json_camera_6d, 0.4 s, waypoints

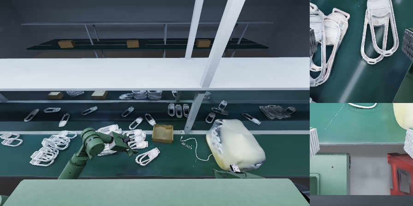R 374 383 591, 1 38 93, 100 0 -1, 85. L -138 296 721, 44 47 77, 48 60 -64, 85. Base. Camera 888, -1 -73 -68
{"right": {"position": [0.374, 0.383, 0.591], "rotation": [0.001, -0.927, 0.376, 1.000, -0.002, -0.008], "gripper": 0.085}, "left": {"position": [-0.138, 0.296, 0.721], "rotation": [0.759, -0.650, -0.041, 0.480, 0.600, -0.640], "gripper": 0.085}, "base": [0.000, 0.000, 0.000]}

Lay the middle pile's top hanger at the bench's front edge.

{"right": {"position": [0.374, 0.383, 0.591], "rotation": [0.002, -0.927, 0.375, 1.000, -0.002, -0.009], "gripper": 0.085}, "left": {"position": [-0.138, 0.297, 0.721], "rotation": [0.758, -0.651, -0.040, 0.481, 0.599, -0.640], "gripper": 0.085}, "base": [0.019, -0.004, 0.001]}
